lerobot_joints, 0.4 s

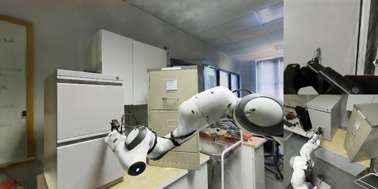R joints -13 20 38 -104 -151 125 54, 791 201 367, 97 -10 24, 24 2 -97, 88. Camera 36 510 545, 82 -58 2, -58 -82 -2
{"j1.pos": -13.5, "j2.pos": 19.8, "j3.pos": 37.9, "j4.pos": -104.1, "j5.pos": -150.7, "j6.pos": 124.9, "j7.pos": 53.7, "grip.pos": 100}

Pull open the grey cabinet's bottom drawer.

{"j1.pos": -12.6, "j2.pos": 23.3, "j3.pos": 37.3, "j4.pos": -99.5, "j5.pos": -151.4, "j6.pos": 126.0, "j7.pos": 52.0, "grip.pos": 100}
